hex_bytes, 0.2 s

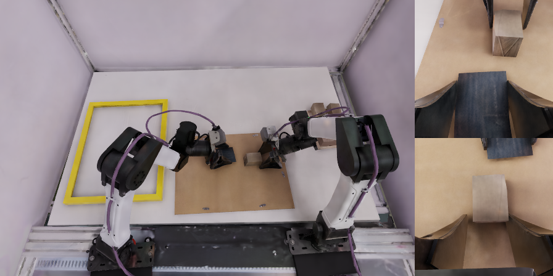R 174 833 399, -87 49 -10, -8 5 100, 51. L 54 833 426, 95 28 12, 14 -3 -99, 65. Camera 856, -2 86 51, 100 3 0

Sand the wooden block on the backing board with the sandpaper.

7F67F87F77D562D8996528068017FF800800800BA7
